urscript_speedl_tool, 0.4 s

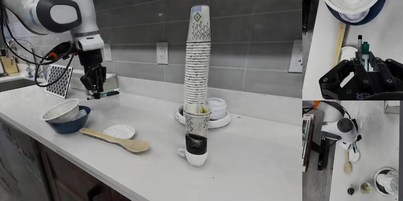R -202 192 634, 4 99 11, 25 -11 96, 26. Camera 348, -1 34 94, 100 4 0

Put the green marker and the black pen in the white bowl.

speedl(in_tool([0.168, 0.014, -0.068, -0.11, -0.65, -0.68]), a=5)
rq_move(254)
